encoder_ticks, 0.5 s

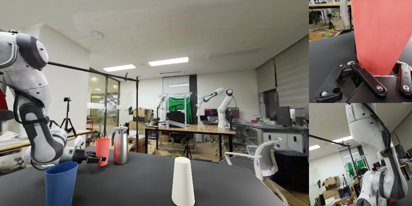R joints 58 56 -17 -104 -91 122 -21, 607 268 58, 86 -45 -25, -47 -88 -1, 66. Camera 82 -324 340, 91 42 8, 42 -91 1
2711,2683,1854,866,1011,3433,1805,66

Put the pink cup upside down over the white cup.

2791,2619,1808,757,1004,3276,2063,21
